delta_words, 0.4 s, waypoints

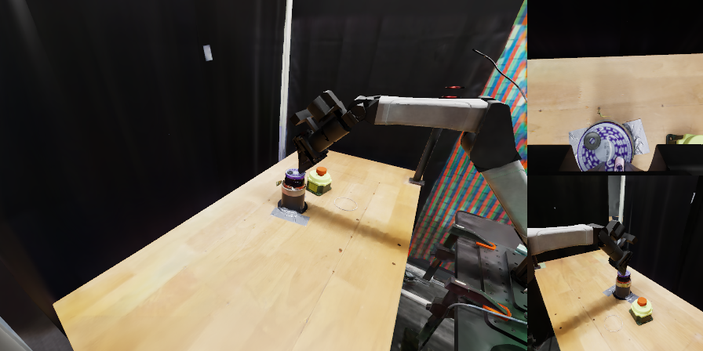R 132 318 613, -53 73 43, 62 -1 78, 23. Camera 467, 0 49 87, 100 -1 0

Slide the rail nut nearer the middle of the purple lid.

R left 1 down 1 away 1 tipaway 0
